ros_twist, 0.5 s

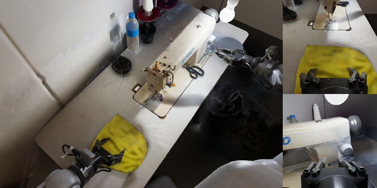R 458 -643 146, 94 9 -34, 7 -99 -8, 31. L 383 -35 27, 27 -69 -67, -93 -36 0, 79. Camera 131 13 852, 41 -28 -87, -56 -83 0

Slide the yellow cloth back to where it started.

right_twist: {linear: {x: -0.060, y: -0.001, z: 0.052}, angular: {x: 0.00, y: 0.01, z: 0.00}}
right_gripper: {position: 0.087}
left_twist: {linear: {x: 0.000, y: 0.000, z: 0.000}, angular: {x: 0.00, y: 0.00, z: 0.00}}
left_gripper: {position: 0.080}
